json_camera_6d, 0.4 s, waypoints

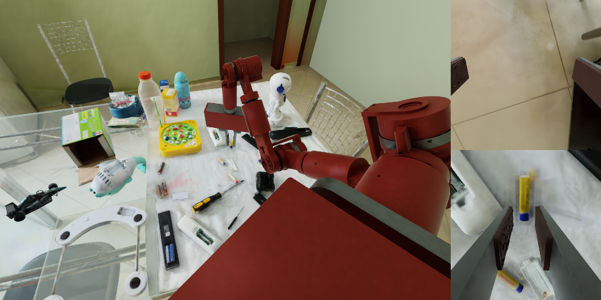R 23 -28 816, 4 59 81, 97 15 -16, 19. L -400 895 513, -17 57 81, 71 -50 50, 94. Base. Head -46 45. Camera 585, -1 -71 -70
{"right": {"position": [0.023, -0.028, 0.816], "rotation": [0.220, -0.793, 0.568, 0.974, 0.153, -0.164], "gripper": 0.019}, "left": {"position": [-0.400, 0.895, 0.513], "rotation": [-0.685, -0.654, 0.320, 0.709, -0.500, 0.497], "gripper": 0.094}, "base": [0.000, 0.000, 0.000], "head": [-0.801, 0.779]}

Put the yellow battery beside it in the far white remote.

{"right": {"position": [0.023, -0.018, 0.825], "rotation": [0.230, -0.786, 0.574, 0.972, 0.157, -0.175], "gripper": 0.018}, "left": {"position": [-0.400, 0.895, 0.513], "rotation": [-0.685, -0.655, 0.320, 0.710, -0.500, 0.497], "gripper": 0.094}, "base": [0.000, 0.000, 0.000], "head": [-0.799, 0.779]}
